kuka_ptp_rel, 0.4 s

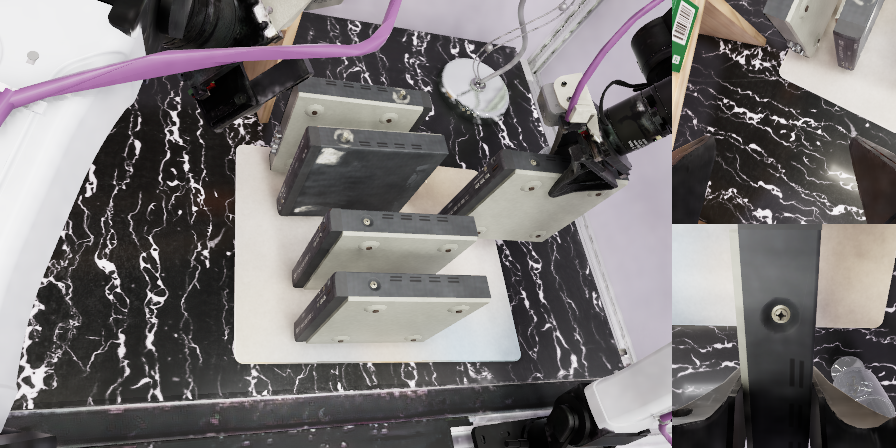R joints -6 101 103 -94 -26 -93, 310 -292 219, 2 44 -90, 100 -6 0, 33. L joints -18 92 99 -53 28 43, 371 125 306, 45 -64 -62, -89 -38 -25, 86. Camera 5 202 697, 42 -33 -85, -14 -94 29

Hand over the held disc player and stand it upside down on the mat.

R: PTP_REL {A1 6.31, A2 -3.01, A3 -6.99, A4 10.38, A5 -2.45, A6 10.89}
R: GRIP(0.0)
L: PTP_REL {A1 0.01, A2 -0.09, A3 0.02, A4 0.28, A5 -0.04, A6 0.29}
L: GRIP(87.2)
